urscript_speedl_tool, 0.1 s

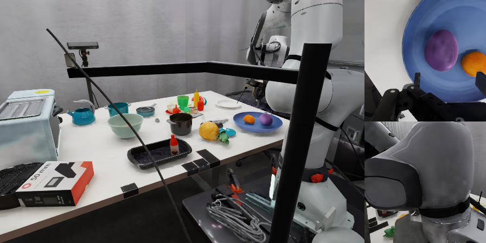R 439 379 1141, -2 100 3, -99 -1 -12, 81. Camera 485, 0 38 93, 100 0 0

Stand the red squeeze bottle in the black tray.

speedl(in_tool([-0.004, -0.001, 0.000, 0.00, 0.00, 0.00]), a=5)
rq_move(18)
